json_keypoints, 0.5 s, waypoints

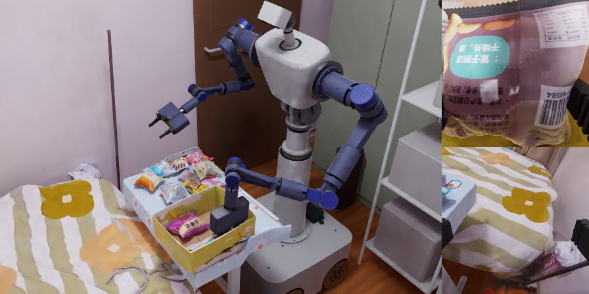R 444 -437 125, 93 -1 -37, 11 -96 28, 82. L 525 281 65, 0 -9 -100, -100 -3 0, 63. Camera 1245 1294 1315, -46 -68 -56, -83 56 0
{"right": {"points": [332.5, -436.4, 169.9, 438.5, -388.4, 111.0, 449.2, -485.9, 139.3]}, "left": {"points": [524.8, 292.3, 184.5, 483.1, 280.0, 65.2, 566.1, 282.5, 64.8]}}

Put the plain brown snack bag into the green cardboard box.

{"right": {"points": [332.6, -436.4, 170.1, 438.5, -388.4, 111.2, 449.2, -485.9, 139.3]}, "left": {"points": [525.1, 291.1, 179.7, 483.8, 278.8, 60.2, 567.0, 281.0, 60.2]}}
